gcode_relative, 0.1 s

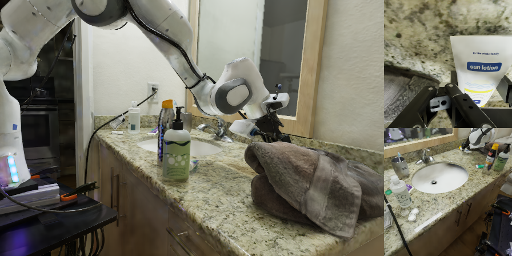R 600 579 23, 36 38 -85, -76 65 -2, 52. Camera 813 -222 220, -58 80 -14, 80 59 4

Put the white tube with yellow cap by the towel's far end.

G91 G1 X0.0 Y0.0 Z0.0 A0.0 B0.0 C0.0 S12.3
